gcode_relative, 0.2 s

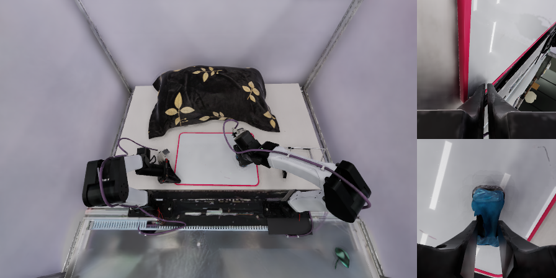R 220 -120 58, 45 19 -87, 38 -93 0, 24. L 133 192 14, 9 -79 -61, 13 -60 79, 0. Camera -111 13 855, 49 3 -87, 1 -100 -3

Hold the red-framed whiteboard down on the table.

T1 G91 G1 X4.2 Y16.8 Z-0.4 A0.1 B-0.2 C0.5 S0.0
T2 G91 G1 X-0.1 Y-0.3 Z10.3 A-0.2 B0.1 C0.0 S0.0
